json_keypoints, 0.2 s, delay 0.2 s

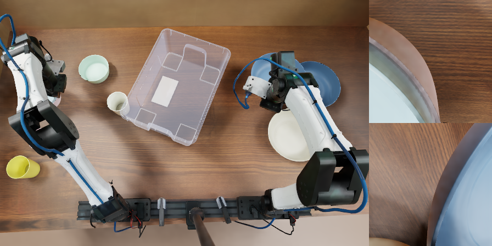R 355 -270 126, 26 -14 -96, 85 -43 30, 3. L 401 486 96, -5 17 -98, 0 -99 -17, 6. Camera 28 29 898, 30 0 -95, -2 -100 0
{"right": {"points": [323.7, -253.2, 240.8, 344.8, -265.4, 122.8, 364.8, -275.5, 129.7]}, "left": {"points": [407.6, 465.8, 214.1, 401.4, 472.6, 93.7, 401.4, 498.7, 98.1]}}

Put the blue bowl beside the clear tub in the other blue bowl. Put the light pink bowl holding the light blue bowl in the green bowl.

{"right": {"points": [352.8, -279.4, 253.9, 373.5, -300.1, 137.1, 387.7, -312.6, 143.5]}, "left": {"points": [434.4, 413.0, 251.2, 436.4, 425.8, 131.5, 440.9, 444.9, 135.3]}}
